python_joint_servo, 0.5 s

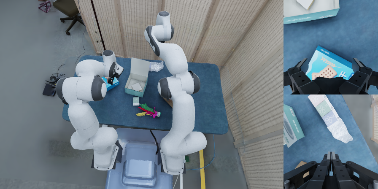R joints 13 38 -4 -64 3 102 -93, 728 -112 291, 0 0 -100, 84 -54 0, 1. L joints 10 14 -11 -129 6 142 61, 538 243 124, -1 1 -100, -93 37 1, 85. Camera -180 -25 1255, 46 2 -89, 6 -100 0
right.servo_j([0.231, 0.668, -0.069, -1.118, 0.045, 1.785, -1.618])
right.gripper.move(0.001)
left.servo_j([0.172, 0.241, -0.190, -2.257, 0.102, 2.487, 1.072])
left.gripper.move(0.085)

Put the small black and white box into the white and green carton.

right.gripper.move(0.000)
left.servo_j([0.232, 0.235, -0.110, -2.285, 0.039, 2.517, 0.931])
